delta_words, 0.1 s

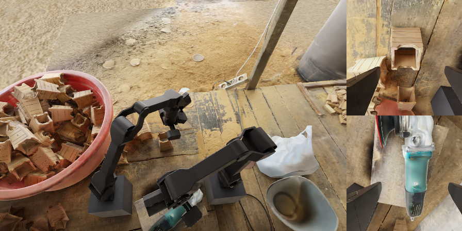R 3 747 117, 1 100 0, 61 -1 -79, 86. L -50 816 466, -18 98 -6, 30 0 -96, 86. Camera 1009, -2 83 56, 100 2 0

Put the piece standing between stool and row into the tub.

R right 0 tipaway 0 L left 3 down 10 cw 1 close 1
